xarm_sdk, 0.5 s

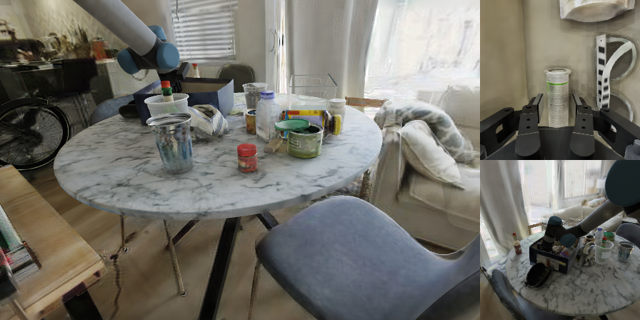R 730 216 40, 32 19 -93, -80 -47 -37, 36. Camera 100 -651 264, 68 58 -45, 62 -78 -6
arm.set_servo_cartesian([730.0, 215.7, 40.1, -158.0, -0.2, -59.5])
arm.set_gripper_position(359)

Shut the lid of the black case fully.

arm.set_servo_cartesian([712.5, 243.7, 155.2, -159.9, -0.1, -60.0])
